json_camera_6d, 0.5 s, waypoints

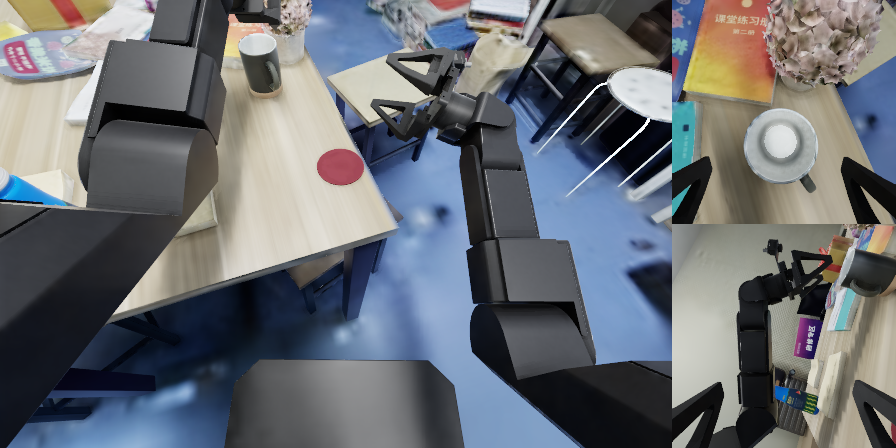R 77 -216 464, -92 -38 -1, -10 21 97, 99. L -166 -380 565, 1 -9 100, 100 3 -1, 99. Base. Camera 457, 0 -49 -87
{"right": {"position": [0.077, -0.216, 0.464], "rotation": [0.370, -0.900, 0.231, -0.097, 0.210, 0.973], "gripper": 0.099}, "left": {"position": [-0.166, -0.380, 0.565], "rotation": [0.025, -0.996, -0.086, 1.000, 0.026, -0.011], "gripper": 0.099}, "base": [0.000, 0.000, 0.000]}

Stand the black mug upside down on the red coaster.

{"right": {"position": [0.077, -0.216, 0.465], "rotation": [0.370, -0.900, 0.232, -0.097, 0.211, 0.973], "gripper": 0.099}, "left": {"position": [-0.176, -0.368, 0.626], "rotation": [0.015, -0.996, -0.088, 1.000, 0.016, -0.005], "gripper": 0.099}, "base": [0.000, 0.000, 0.000]}
